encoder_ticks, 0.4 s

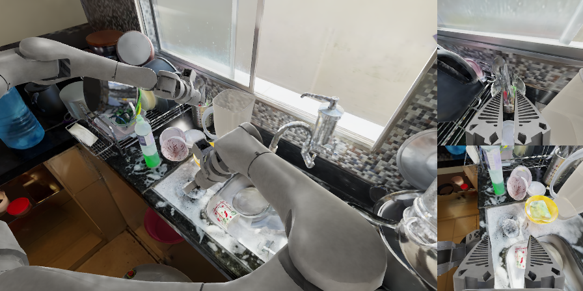R joints 49 -52 -111 -118 73 -46 17, 456 -7 243, 9 46 -88, 98 -21 -1, 105. L joints -43 45 113 -88 -129 1 57, 768 297 290, 69 27 -67, 37 -93 0, 30. Camera 116 -378 930, 54 46 -71, 65 -76 0
2609,1462,789,703,2882,1528,2244,105,1562,2557,3328,1052,576,2059,2694,30

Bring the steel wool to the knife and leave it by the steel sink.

2609,1462,789,703,2882,1528,2244,106,1478,2600,3379,916,540,2015,2755,40
